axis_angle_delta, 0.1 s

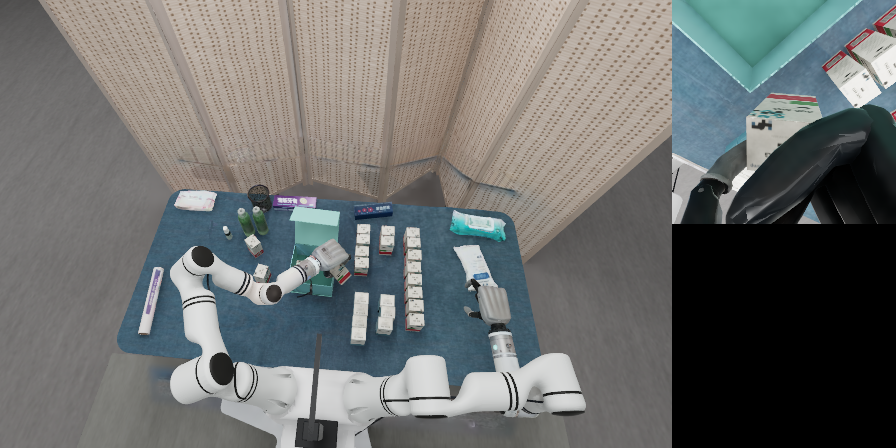R 301 -421 262, 36 58 -73, 89 0 45, 56, tips -23 90 129, -32 141 135, -30 88 80, -45 93 66, -61 88 57. L 394 -16 196, -8 -25 -97, 74 -67 11, 44, tips -5 87 131, 11 128 144, 18 90 83, 33 90 74, 51 91 69. Camera -86 -44 1317, 50 4 -86, 7 -100 0

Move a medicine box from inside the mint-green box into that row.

right position: 0.0 0.0 0.0; rotation: 1.00 -0.05 -0.08 0.1; gripper: 5.6; thumb: 0.0 0.0 0.0; index: 0.0 0.0 0.0; little: 0.0 0.0 0.0
left position: -0.3 -2.4 -0.8; rotation: -0.16 -0.35 -0.92 12.6; gripper: 2.7; thumb: 0.0 0.0 0.0
